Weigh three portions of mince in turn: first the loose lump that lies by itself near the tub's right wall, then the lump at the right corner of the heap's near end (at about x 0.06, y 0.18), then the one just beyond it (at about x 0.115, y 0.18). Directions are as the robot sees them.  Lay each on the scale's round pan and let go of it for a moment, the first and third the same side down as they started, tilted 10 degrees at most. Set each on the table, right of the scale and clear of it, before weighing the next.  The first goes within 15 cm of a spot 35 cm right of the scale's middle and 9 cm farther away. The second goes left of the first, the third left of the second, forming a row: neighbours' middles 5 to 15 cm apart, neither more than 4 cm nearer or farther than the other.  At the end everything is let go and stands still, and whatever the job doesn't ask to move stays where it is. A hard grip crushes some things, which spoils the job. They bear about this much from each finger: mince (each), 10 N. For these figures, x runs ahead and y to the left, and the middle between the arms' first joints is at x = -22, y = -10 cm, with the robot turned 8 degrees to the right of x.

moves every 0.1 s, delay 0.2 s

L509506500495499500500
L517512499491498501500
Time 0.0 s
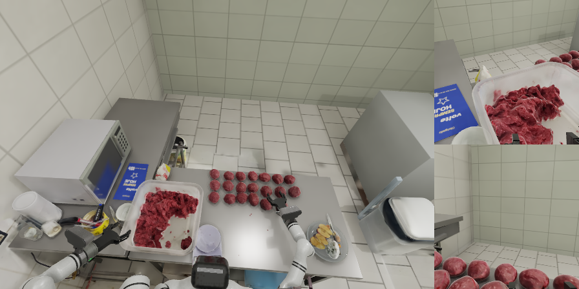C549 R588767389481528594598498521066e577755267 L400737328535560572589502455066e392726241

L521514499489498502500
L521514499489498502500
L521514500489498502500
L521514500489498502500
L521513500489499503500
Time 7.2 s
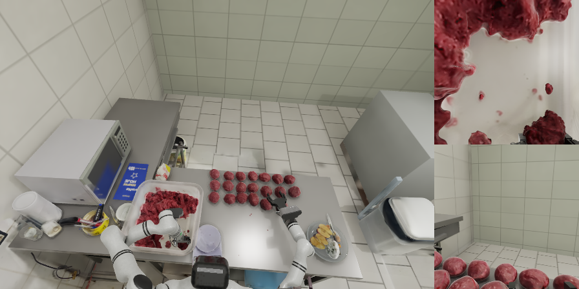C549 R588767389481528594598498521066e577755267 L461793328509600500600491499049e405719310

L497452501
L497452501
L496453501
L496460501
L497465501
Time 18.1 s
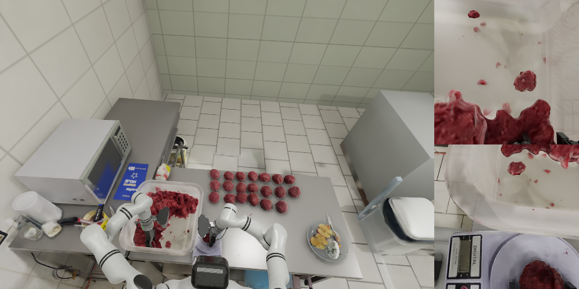C549 R496788333474597499498500600065e563724314 L421791326499596473495472404040e394702305

R499500501500500500494
R499500501500500500494
R499500500500500500494
R499500500500500500494
R500500500500500500494
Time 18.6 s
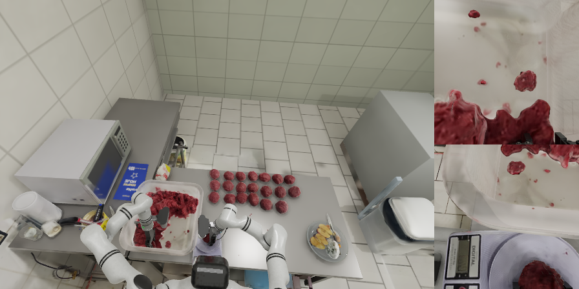C549 R496789334474597500498500600056e563724314 L421791326499596473495472404035e394702305

hold
hold
R500500500500500500494 L500500500500500500495
R500499500500500500495 L500500500500500500495
R501495500500500500494 L500492500500500500495
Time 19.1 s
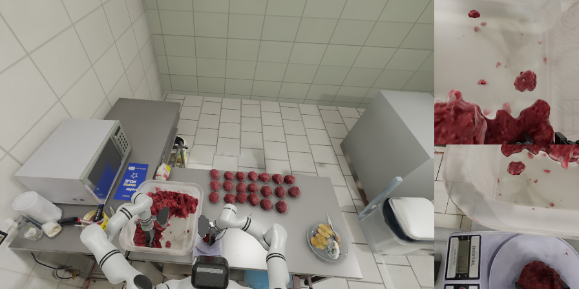C549 R496789334474597500498500600050e563724314 L421791326499596473495472404035e394702305

R502491500500500500495 L500485501500500500507
R508483502500500500495 L505470503
R513477504500500500507 L510459504
R522473506 L524457505
R529472507 L534460505e518487518
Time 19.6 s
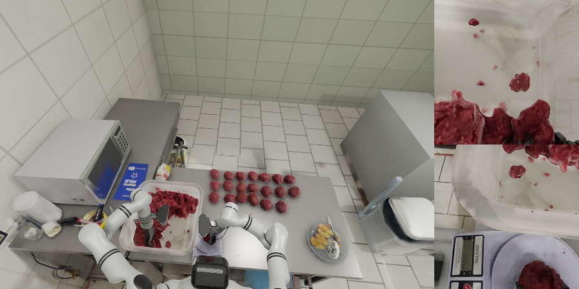C549 R497784333474596499497500600049e564722315 L422782326499596472495472404033e395699307

R529477508 L536468504e520491519
R527483508 L532476503
R525485506 L530479502
R516491504 L519487501
R515491504 L519487501
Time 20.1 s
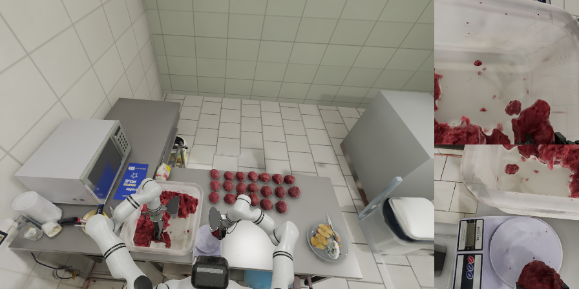C549 R509773336474596499497500600049e572716316 L438766328499596473496473404033e402692314

R517489504 L522484501e517485510
R519489505 L525483502e518483509
R516491503 L519485503
R513493503 L515489502
R510494503 L512492500
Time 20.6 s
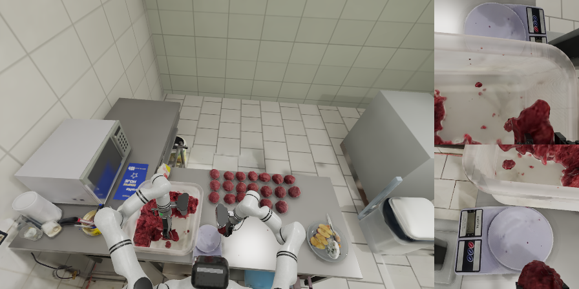C549 R517768338474596499497500600049e577713315 L448759329499596473495473404033e410687319

R509495502e510490499 L509493500
R507496502e510489499 L508494500e507489501
R506496503 L506495500e506488500
R505496502 L506495502
R504497501 L505496501
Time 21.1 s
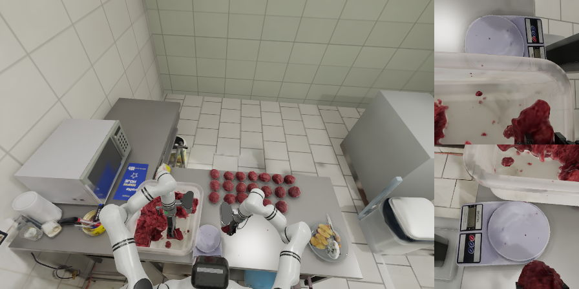C549 R521765339474597499497500600049e581709315 L453755330498596472495472404033e414684321

R504497501 L505496500
R505498501 L504496499
R505498502 L504497499
R504498501 L503498500e503492499
R502499500 Le502493499
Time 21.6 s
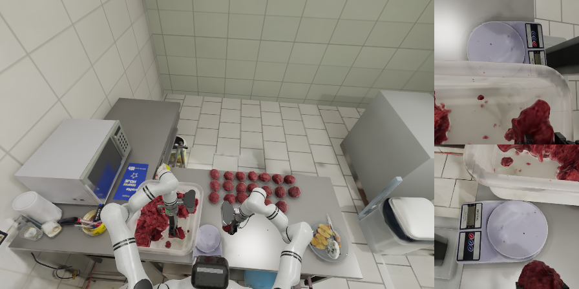C549 R522764339474597499497500600049e582708315 L455753330499596473495473404033e416682321

L501498501
hold
hold
R511504503 L508499501
R520509505 L515499502
R525512506 L519499502
